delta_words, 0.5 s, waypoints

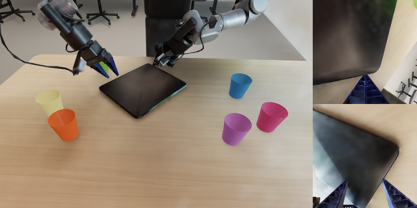R -182 437 667, 50 86 -8, -77 49 42, 61. L -8 482 835, -62 75 24, -67 -66 33, 0. Camera 497, 1 67 75, 100 -1 0

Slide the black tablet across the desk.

R right 0 close 1 L left 73 near 33 tipnear 12 cw 6 tipleft 6
